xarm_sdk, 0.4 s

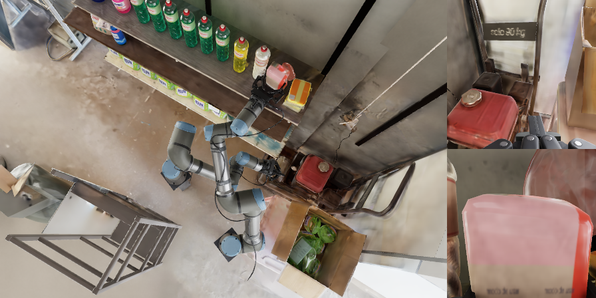R 648 170 846, 97 23 8, 23 -97 -2, 87. L 506 -180 302, 50 -73 -47, -82 -57 1, 0. Camera 22 -206 2099, 17 20 -96, 78 -63 0
right.set_servo_cartesian([648.3, 169.6, 846.2, -16.0, -85.4, -150.6])
right.set_gripper_position(848)
left.set_servo_cartesian([505.8, -179.6, 301.7, 178.9, -62.1, -54.6])
left.set_gripper_position(0)

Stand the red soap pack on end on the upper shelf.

right.set_servo_cartesian([649.7, 170.5, 840.5, -12.2, -85.8, -154.6])
right.set_gripper_position(850)
left.set_servo_cartesian([505.7, -179.6, 301.6, 178.9, -62.2, -54.4])
